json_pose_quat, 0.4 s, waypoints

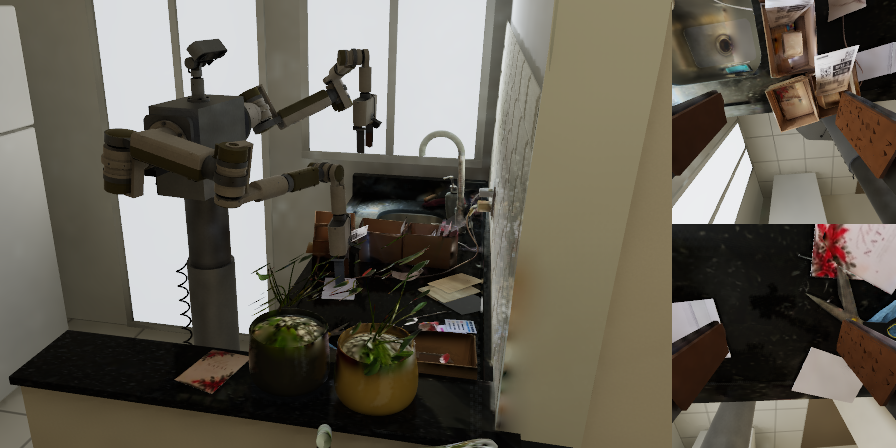R 498 -98 127, 8 -5 -100, 19 -98 7, 84. L 411 375 398, 0 2 -100, 0 -100 -2, 84. Camera 1034 -1614 872, -32 88 -34, 94 34 0
{"right": {"position": [0.498, -0.098, 0.127], "rotation": [0.030, 0.994, 0.098, 0.037], "gripper": 0.084}, "left": {"position": [0.411, 0.375, 0.398], "rotation": [0.012, -1.000, 0.002, -0.002], "gripper": 0.084}}

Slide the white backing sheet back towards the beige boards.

{"right": {"position": [0.448, 0.007, 0.062], "rotation": [-0.004, 0.989, 0.142, 0.043]}}
